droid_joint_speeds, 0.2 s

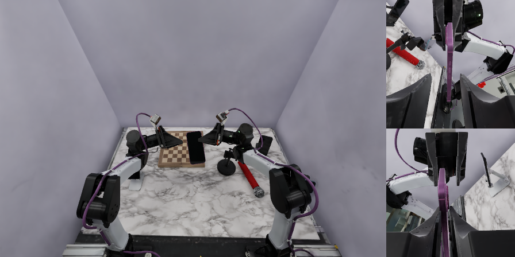R joints 17 109 76 51 -64 72, 395 -13 321, 15 98 14, 56 4 -83, 11. L joints -7 101 64 57 66 -76, 389 86 317, 27 -95 13, -54 -4 84, 39. Camera -87 21 884, 70 0 -71, 0 -100 -1

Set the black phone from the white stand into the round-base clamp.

[0.00, 0.00, 0.00, 0.00, 0.00, 0.00, 1.00, -0.01, -0.01, -0.01, 0.01, 0.00, 0.03, 0.56]
